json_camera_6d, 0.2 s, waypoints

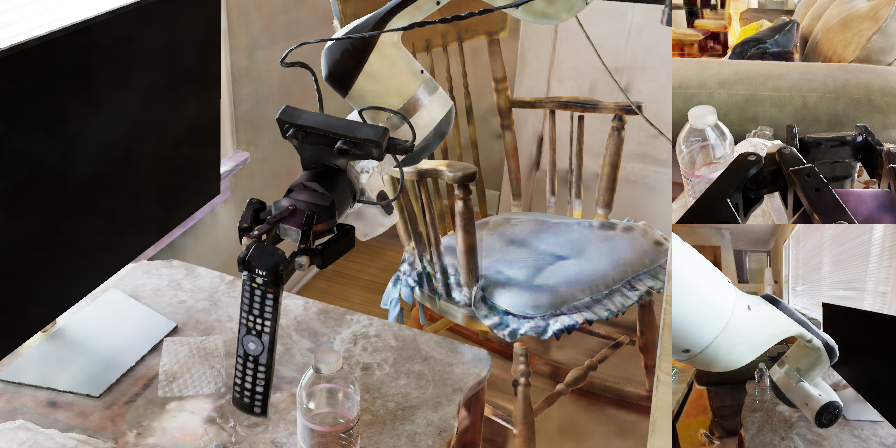R -78 46 907, -43 56 -71, -90 -25 35, 47. Camera 702, 0 -87 -49
{"arm": {"position": [-0.078, 0.046, 0.907], "rotation": [-0.016, -0.789, -0.614, -0.903, -0.253, 0.348], "gripper": 0.047}}

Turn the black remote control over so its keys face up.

{"arm": {"position": [-0.090, 0.049, 0.939], "rotation": [0.004, -0.877, -0.480, -0.898, -0.215, 0.385], "gripper": 0.007}}
